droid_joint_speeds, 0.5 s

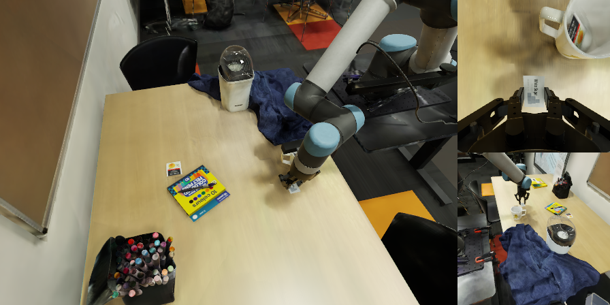R joints -155 -51 95 -129 -99 115, 532 353 68, 0 -17 -99, -100 -1 0, 33. Camera 855 756 820, -15 -61 -78, -97 25 -1

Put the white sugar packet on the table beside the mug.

[0.00, 0.00, 0.03, -0.03, 0.00, 0.00, 1.00]
